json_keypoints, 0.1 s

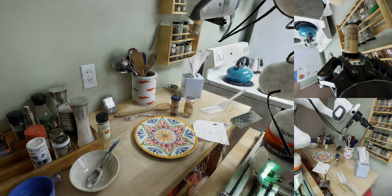R 517 -246 477, 57 -69 -45, 82 50 27, 51. Camera 24 616 467, 64 -62 -46, -69 -73 3
{"arm": {"points": [449.1, -162.5, 530.6, 487.7, -263.3, 467.3, 546.1, -228.1, 486.6]}}

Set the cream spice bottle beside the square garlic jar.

{"arm": {"points": [442.0, -204.0, 515.5, 501.0, -271.7, 434.3, 524.5, -252.3, 441.3]}}
